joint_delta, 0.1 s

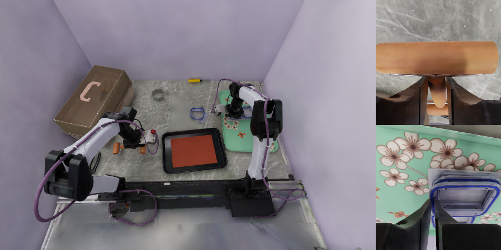R joints 4 125 95 -61 1 -93, 416 -316 37, -1 -2 -100, 99 13 -1, 8. L joints -13 78 52 -61 14 75, 216 250 91, 0 -26 -97, -100 -4 1, 23. Camera -120 9 862, 50 -3 -86, -2 -100 2

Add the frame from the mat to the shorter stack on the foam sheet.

R499502495511500498492 L500500500500500500477
